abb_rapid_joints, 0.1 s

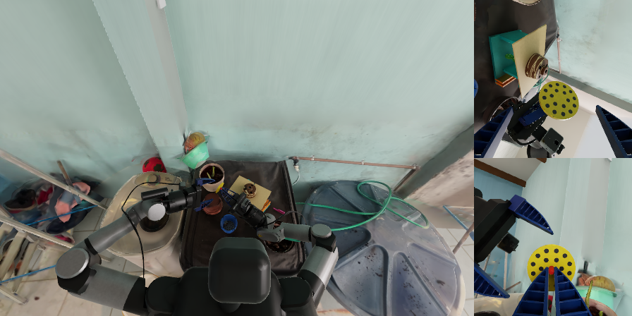R joints -66 -55 83 -106 98 50 64, 448 55 259, 45 77 45, 81 -56 16, 6. L joints -78 102 -61 -123 139 21 18, 430 103 278, 53 -77 -36, 47 -10 88, 101. Camera -51 -15 1063, 67 0 -75, 2 -100 1
T_ROB_R: MoveAbsJ [-66.4,-55.3,82.6,-105.6,97.6,49.7,64.3], vmax, fine, tool0;
T_ROB_R: g_MoveTo 6.5;
T_ROB_L: MoveAbsJ [-77.7,101.7,-61.4,-122.8,138.8,20.9,18.1], vmax, fine, tool0;
T_ROB_L: g_MoveTo 101.4;

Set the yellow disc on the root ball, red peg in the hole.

T_ROB_R: MoveAbsJ [-66.5,-55.4,82.7,-105.4,98.0,49.9,64.6], vmax, fine, tool0;
T_ROB_R: g_MoveTo 0.0;
T_ROB_L: MoveAbsJ [-78.1,100.3,-61.6,-122.5,135.8,20.5,18.9], vmax, fine, tool0;
T_ROB_L: g_MoveTo 102.0;
